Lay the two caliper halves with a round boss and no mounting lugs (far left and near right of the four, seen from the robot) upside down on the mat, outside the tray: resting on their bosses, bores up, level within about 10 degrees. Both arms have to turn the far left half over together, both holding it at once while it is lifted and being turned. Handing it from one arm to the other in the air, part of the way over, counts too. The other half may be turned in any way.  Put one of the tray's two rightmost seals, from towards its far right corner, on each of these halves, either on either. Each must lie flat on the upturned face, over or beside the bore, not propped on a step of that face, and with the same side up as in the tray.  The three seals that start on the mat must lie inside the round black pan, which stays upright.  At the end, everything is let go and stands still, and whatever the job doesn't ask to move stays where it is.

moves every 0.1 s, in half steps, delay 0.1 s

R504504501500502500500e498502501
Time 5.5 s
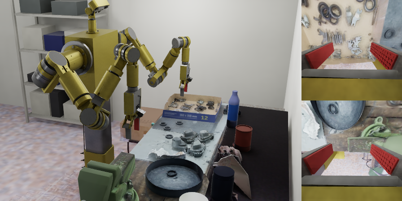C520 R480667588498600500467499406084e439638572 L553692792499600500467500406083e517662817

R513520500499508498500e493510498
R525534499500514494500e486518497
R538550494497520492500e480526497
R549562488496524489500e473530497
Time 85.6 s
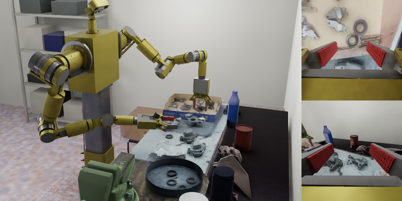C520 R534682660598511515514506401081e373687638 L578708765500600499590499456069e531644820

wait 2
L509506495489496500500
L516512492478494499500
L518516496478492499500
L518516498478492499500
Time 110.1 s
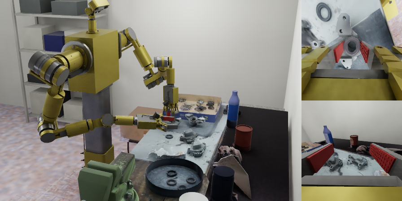C520 R534683660598512515514506401081e373687638 L530711731502600491440508580041e516662803

L500500500500500500513e491506493
L497500497500500500505
hold
hold
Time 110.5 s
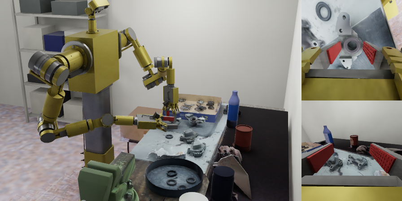C520 R534683660598512515514506401081e373687638 L530712731502600491440508580053e516663802

hold
L500488500
L500476500
L500474500500500500508
L502472499500500500508
L501484497500500500507e492502484
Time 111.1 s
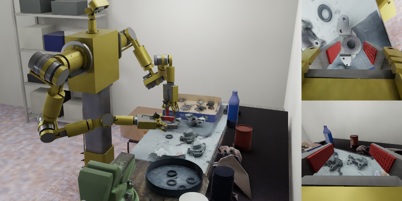C520 R534683660598512515514506401081e373687638 L530708732502600492440507580057e516662801

L499496498e490508489
hold
hold
hold
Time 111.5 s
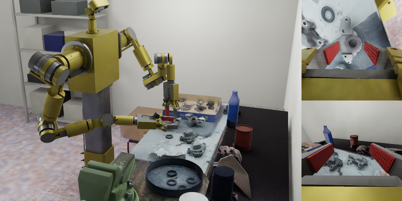C520 R534683660598512515514506401081e373687638 L530706732502600492440508580059e517660799

L516486515503500497500e512488504
L559450557510498492500e540460517
L600406598518494485500e567426531
L611378617519490482500e576404538
L594378611515490484500e564408541
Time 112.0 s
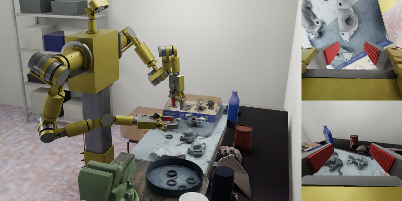C520 R534683660598512515514506401081e373687638 L544692747509600502438504579059e524652803

L560414572510494488500e537436527
L524466525504498494500e514474510
L504494505
hold
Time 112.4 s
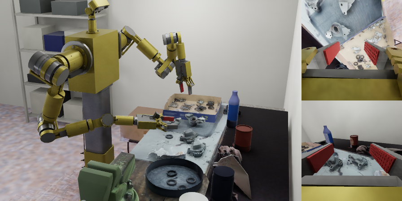C520 R534683660598512515514506401081e373687638 L554677759516598508436504576059e532640808

hold
hold
hold
hold
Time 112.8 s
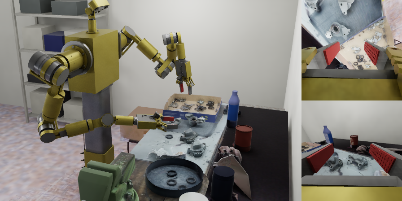C520 R534683660598512515514506401081e373687638 L554677759516598508436504576059e532640808

hold
hold
hold
hold
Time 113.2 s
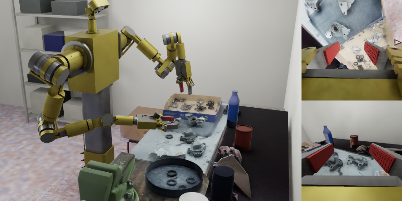C520 R534683660598512515514506401081e373687638 L554677760516598508436504576059e532640808

hold
hold
hold
hold
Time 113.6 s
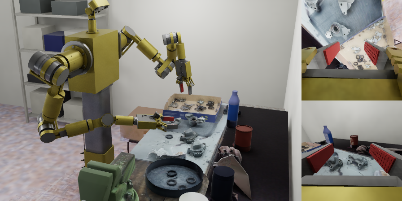C520 R534683660598512515514506401081e373687638 L554677760516598508436504576059e532640808

done
